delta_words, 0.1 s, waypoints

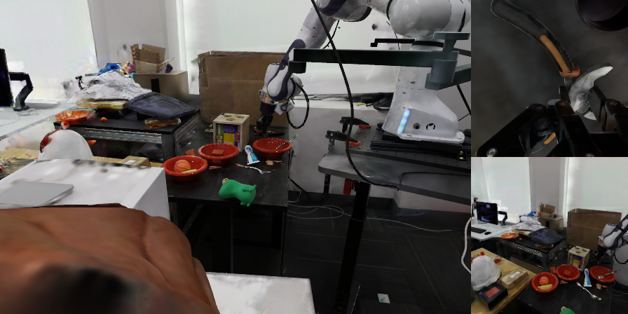R 134 512 1495, -14 98 10, -56 1 -83, 27. Camera 558, 0 39 92, 100 0 0

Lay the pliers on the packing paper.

R left 4 down 19 away 4 tipaway 0 close 27
